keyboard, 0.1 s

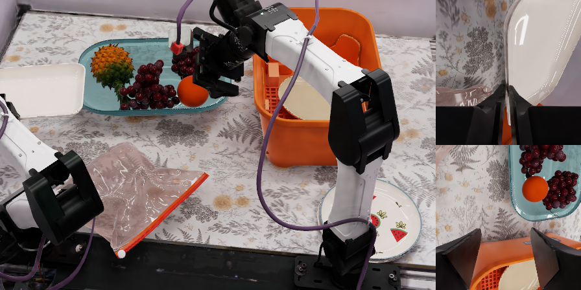R -14 912 995, -59 76 28, 1 -35 94, 65. L -411 960 929, -8 76 64, -7 -65 76, 3. Camera 1145, 0 74 67, 100 0 0

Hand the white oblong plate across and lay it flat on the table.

R> a1 f4 w8 k1 e2 z8 L> a3 f13 w2 q2 x3
